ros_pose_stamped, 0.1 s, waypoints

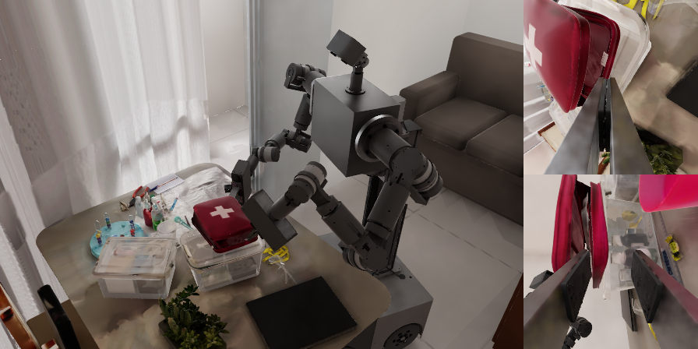R 458 2 120, 60 79 -11, -7 -8 -99, 34. L 478 288 215, 25 -50 -83, -38 73 -56, 0. Camera 795 1238 1120, -28 -77 -56, -94 34 0
right_pose: {position: {x: 0.4583, y: 0.0021, z: 0.1196}, orientation: {x: -0.704, y: 0.239, z: -0.211, w: 0.635}}
right_gripper: {position: 0.0337}
left_pose: {position: {x: 0.4777, y: 0.2885, z: 0.2154}, orientation: {x: -0.227, y: 0.928, z: -0.287, w: 0.065}}
left_gripper: {position: 0.0000}

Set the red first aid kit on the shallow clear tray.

right_pose: {position: {x: 0.4745, y: 0.0246, z: 0.1246}, orientation: {x: -0.704, y: 0.238, z: -0.213, w: 0.635}}
right_gripper: {position: 0.0336}
left_pose: {position: {x: 0.4782, y: 0.2908, z: 0.2155}, orientation: {x: -0.227, y: 0.929, z: -0.286, w: 0.064}}
